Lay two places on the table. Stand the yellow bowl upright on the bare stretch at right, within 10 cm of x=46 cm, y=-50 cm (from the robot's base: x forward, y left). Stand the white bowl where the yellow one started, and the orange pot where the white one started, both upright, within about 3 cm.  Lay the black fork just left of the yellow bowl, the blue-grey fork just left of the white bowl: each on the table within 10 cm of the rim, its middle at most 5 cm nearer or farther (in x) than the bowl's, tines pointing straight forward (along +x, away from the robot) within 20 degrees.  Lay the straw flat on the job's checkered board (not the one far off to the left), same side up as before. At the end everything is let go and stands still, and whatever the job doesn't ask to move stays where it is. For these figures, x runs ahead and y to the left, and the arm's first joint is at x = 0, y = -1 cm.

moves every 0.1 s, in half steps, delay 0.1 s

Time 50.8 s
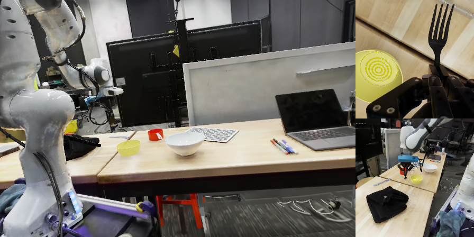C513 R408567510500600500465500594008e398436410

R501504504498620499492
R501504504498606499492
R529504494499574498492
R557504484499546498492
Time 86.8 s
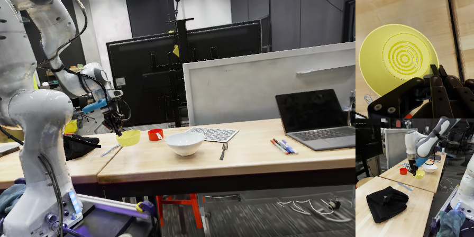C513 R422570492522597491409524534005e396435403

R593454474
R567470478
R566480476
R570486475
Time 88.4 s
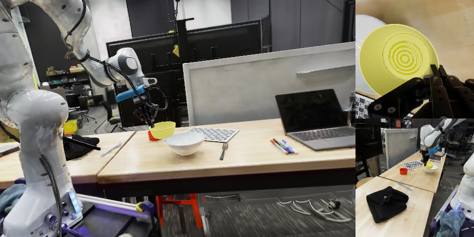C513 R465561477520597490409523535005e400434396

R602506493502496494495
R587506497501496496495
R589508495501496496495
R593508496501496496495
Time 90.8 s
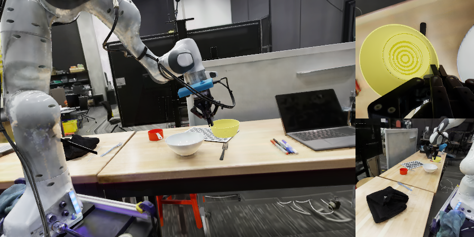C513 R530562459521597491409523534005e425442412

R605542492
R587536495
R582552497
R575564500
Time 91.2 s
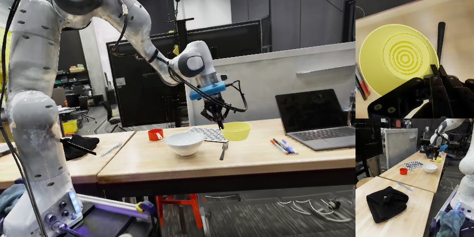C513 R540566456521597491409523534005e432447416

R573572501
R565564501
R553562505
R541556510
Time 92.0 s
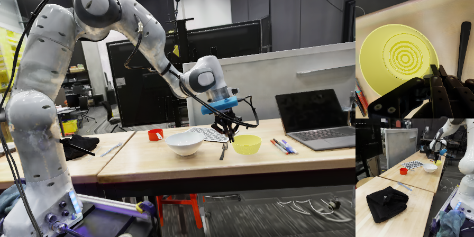C513 R548580454521597491409523534005e442455421

R524530511
R524530511
R522530509
R522528509
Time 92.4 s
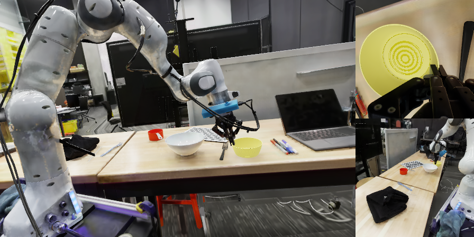C513 R549583454521597491409523534005e443457422

R521522508
R520518510
R518518510
R518518510
R518518510
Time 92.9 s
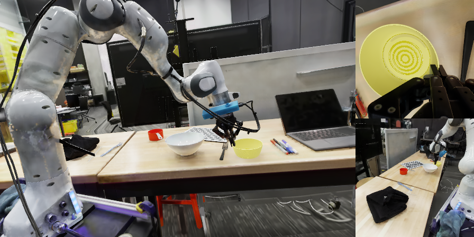C513 R549584454522597491409523534005e444457422

R515518506
R509518505
R505516504
R500516500
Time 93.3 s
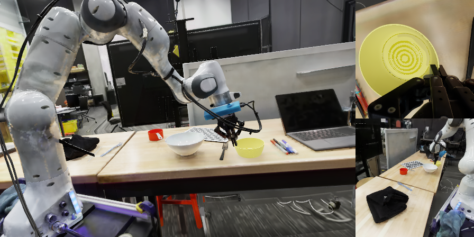C513 R551584455523597492409525534005e445458423

R498516499
R496516499
R496516499
R496516499
R496516499
R496516499
R496516499
R496516499
R496508499498500501537
R496502499498500501537
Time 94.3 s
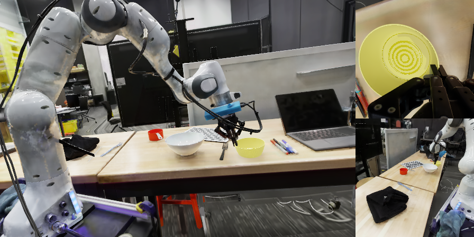C513 R552585456523597492409525533006e445459423

R494498498498500501535
R498486501500500500526
R493460502500500500516
R489438503500500500507
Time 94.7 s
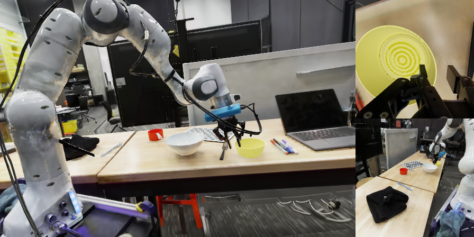C513 R551587456523597492409524533038e446459423

R472422504503500511500
R451412502506502523500
R435418499511502534500
R428426497513500541500
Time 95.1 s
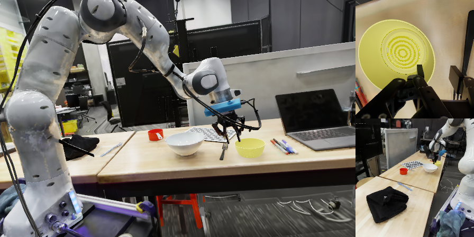C513 R550581458518598494408519534042e444457421

R425440494513500546500
R422450495515498548500
R421456499515498548500
R423458500515498548500
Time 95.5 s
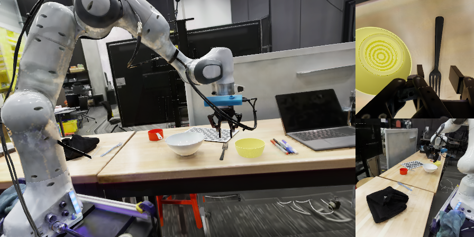C513 R541575458497600502406496535042e444455417

R427458501515498546500
R432462503512498543500
R448470501511498534500
R456476501506498529500
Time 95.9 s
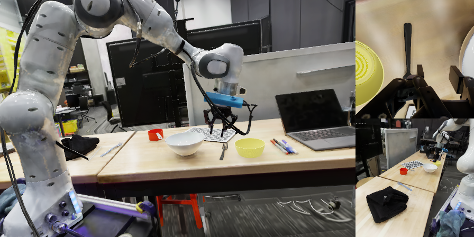C513 R532572458475596511410473534042e446455414

R460478503505498525500
R462478501503498520500
R465476500503498518500
R465474498501498517500
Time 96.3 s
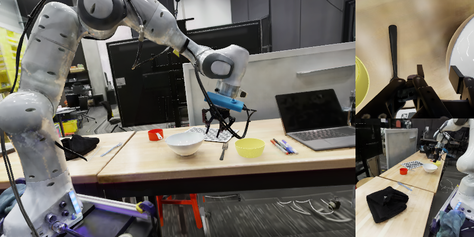C513 R528571459466593514413463532042e448457413

R465472498501498517500
R468474497501500517500
R472476496500500513500
R478478496499500510500
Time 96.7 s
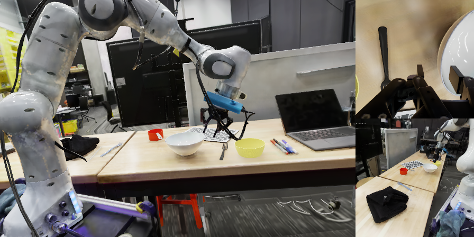C513 R525571459461591516415458531042e449457413

R481478494498498508500
R483476495498498508500
R483476495498498506500
R485476495498498506500
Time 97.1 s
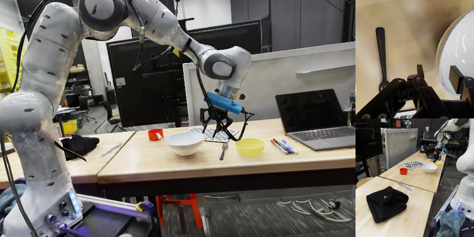C513 R524571459459590517416456531042e449458413

R487480494
R491484495
R493488494
R495492494
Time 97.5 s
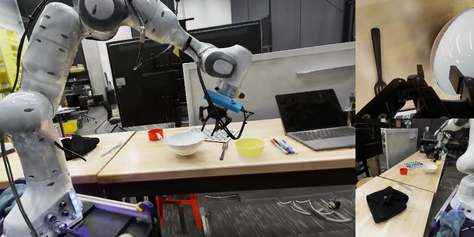C513 R523569459457589516416454530042e449458413

R495494494
R495496494
R495500494
R495502496
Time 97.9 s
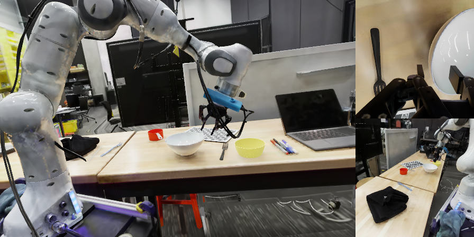C513 R523568459457589516416454530042e449457412

R495504496
R495504496
R496502499
R500502500
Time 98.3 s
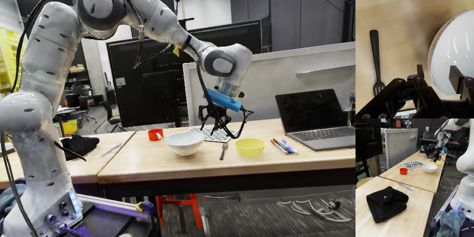C513 R522568459457589516417454530042e449457412

hold
hold
hold
hold
R504502501
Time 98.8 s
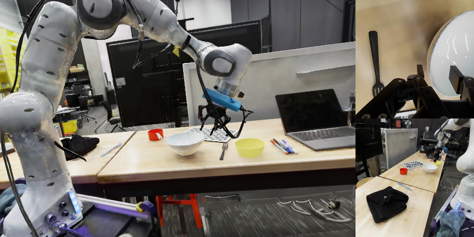C513 R522568458457589516417454531042e448457412

R504502499
R504502499
R504502501
hold
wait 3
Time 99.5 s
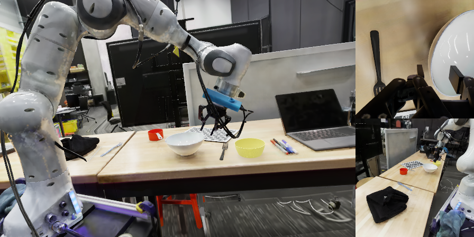C513 R522568459457589516416455531042e448457412

hold
R493522504
R485544508
R478560512
R473566515
R476558516
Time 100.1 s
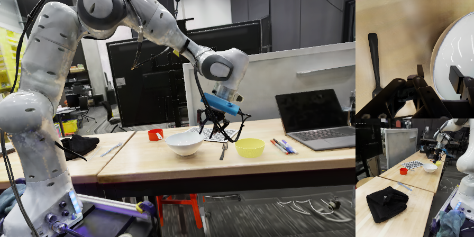C513 R520573459458590515416456531042e448457413

R481550515
R490534514
R497522511
R501512511
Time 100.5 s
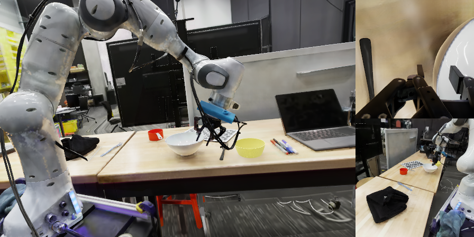C513 R517579459458590513416456532042e448457414

R503510511
R503508511506500502460
R503508511506500502460
R503508511506500502462
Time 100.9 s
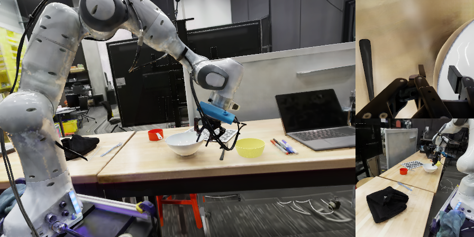C513 R517580459458590513416456532033e448458414

R503508511506500502472
R503508511506500502482
R503506509504500501491
R505506506504500501493
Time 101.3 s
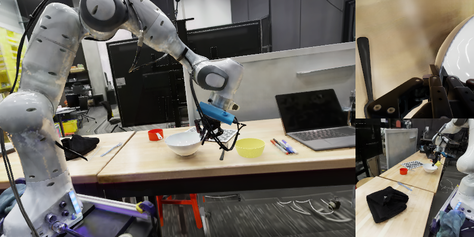C513 R516580460458590515416456531007e448458414

R505506506502500501493
R505506506502500501493
R503506505
R503504505
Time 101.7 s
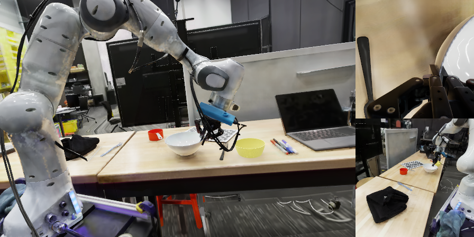C513 R516580460458589516416455531007e449458414

R503504505
R503504503
R501498502
R501492502
R497474503
R495456503
R491426503
R485396502
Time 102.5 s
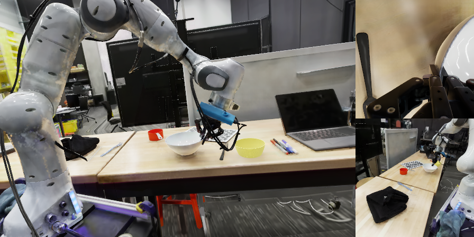C513 R517580462458589516416455530007e449458414

R482402497
R478412491
R475432486496502505493
R475448486494502507493
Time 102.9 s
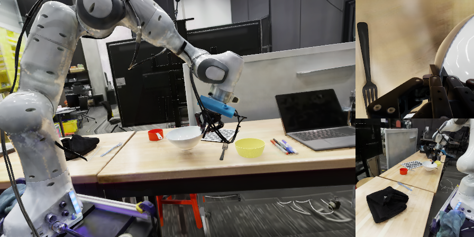C513 R518573463460590517415456529006e447456413

R475454484494502507493
R475456484494502507493
R481458486495502503493
R488468486
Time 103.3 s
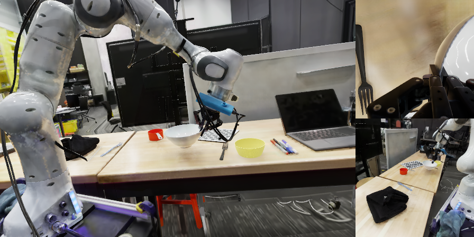C513 R516570463457589517416454530006e446455413

R491482487
R492498491
R493508496
R496512499
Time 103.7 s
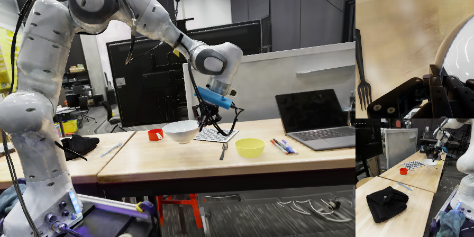C513 R515566462458589516416455531006e443453412

R500510500
R506506502
R508504502
R510502503
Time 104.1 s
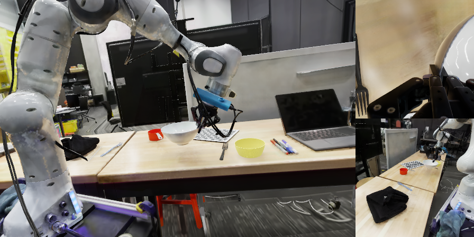C513 R514567461457589515417454531006e443453412

R510502503
R508502502
R505502504
R503502503
R503502503
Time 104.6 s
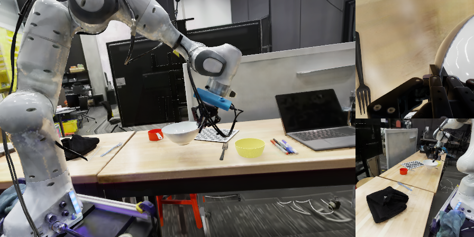C513 R515567461458589515416455531006e443452412

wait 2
R472504510
R444506519
R435506520
R417502525
R407496524501504502493
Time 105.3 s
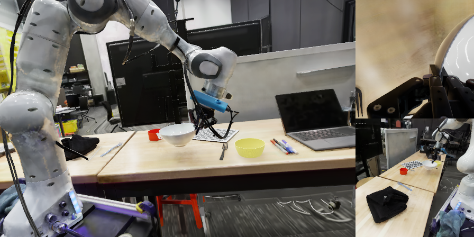C513 R510569464457589514416455530006e441451413

R396492525
R417490519504504501493
R415490518504504501493
R411492519504506501493
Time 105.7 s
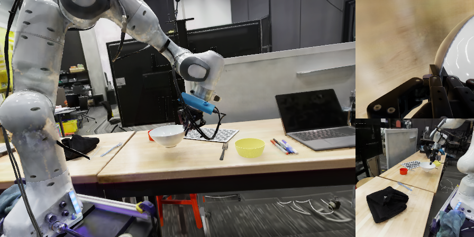C513 R499570468457589513416455529006e436448413

R401494525504506501493
R419494520504506501493
R415492518502506501493
R413492520502506501493
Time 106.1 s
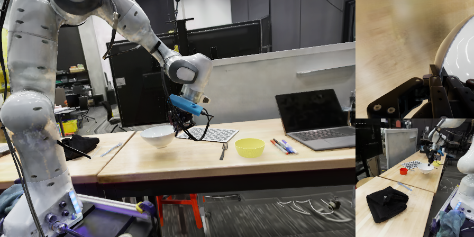C513 R488571471456589513416454529006e431445412

R403494523504506501493
R421492518504506501493
R419492520502506499493
R415494518502506499493
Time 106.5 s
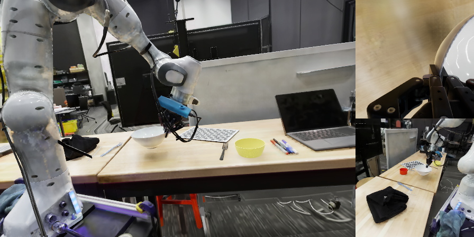C513 R476572474456589513416454529006e425442411

R403496523502506501493
R422494516
R421494518
R424496517502506499493
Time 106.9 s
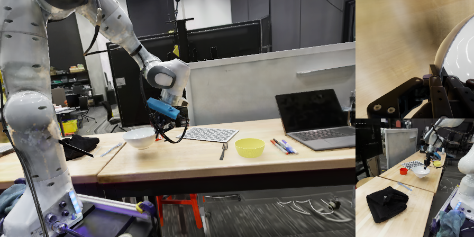C513 R465573478455589513416454529006e420440411

R421498518504506499493
R424498517502506501493
R438504513
R454508507
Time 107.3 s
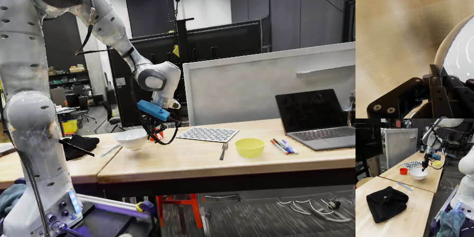C513 R455574481455588513417453529006e417439410

R467512505502506499493
R474512505502506501493
R477510506
R479508506
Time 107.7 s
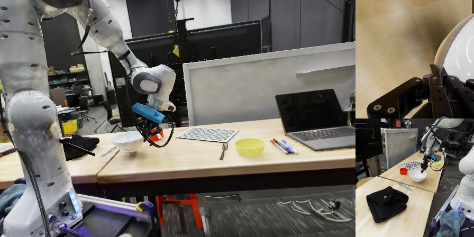C513 R451577482456589513417454530006e416439411

R479510508
R479512508
R481512509
R485510508
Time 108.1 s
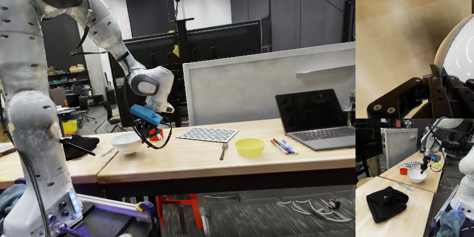C513 R449578482456589514417454530006e415439411

R489506507
R494504507
R494502507
R494502507
R494502507
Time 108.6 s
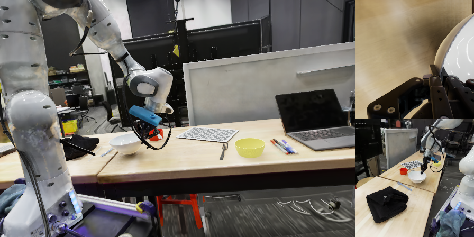C513 R448579482456589514417454530006e415439411

R494502505
R497502503
hold
hold
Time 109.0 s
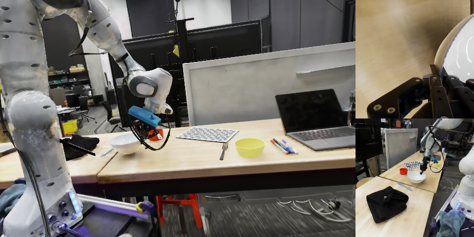C513 R447579483456588515417453531006e415439411

hold
hold
R501498498502498499537
R502498499502498499538
R503494497502498501535
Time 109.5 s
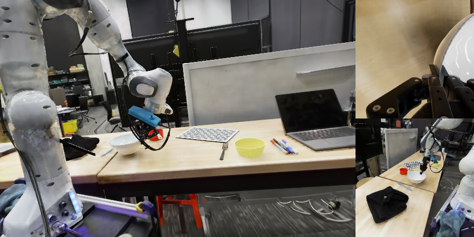C513 R447579483455588515418453531013e415439411

R506492495500500500526
R515472492500500500516
R524450488500500500507
R500426485497496495500
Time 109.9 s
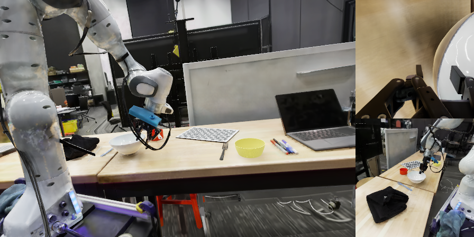C513 R448578483456588516417453531044e415439411

R475410480494492492500
R439424480491488487488
R412444480489486482488
R394466479487486481492
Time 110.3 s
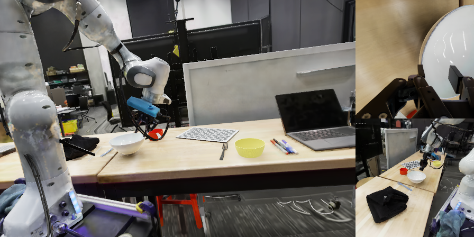C513 R446568484459590516415456528036e408436405

R418482475488490484500
R426492476489492482500
R429498479492492479500
R420500482490490476500
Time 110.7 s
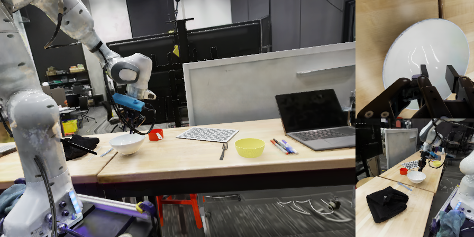C513 R432565484463592510411462523032e397434399

R438500484492492479500
R436498485494492477500
R435498487494492477500
R424500488495490475500
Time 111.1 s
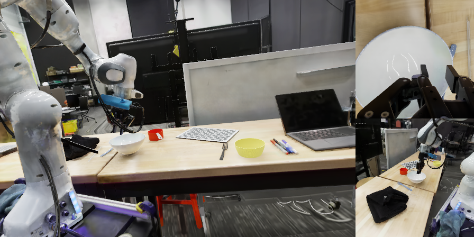C513 R420565484470595506407469519032e390434395

R443500489494492479500
R441502489496492478500
R436504489497492476500
R425506492497490474500
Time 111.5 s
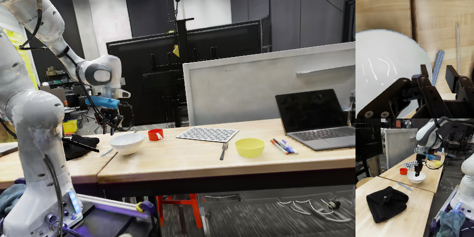C513 R409565484477597503404477514032e385435391

R444504492496494478500
R443508494498492479500
R441512495499492477500
R436518498499490477500
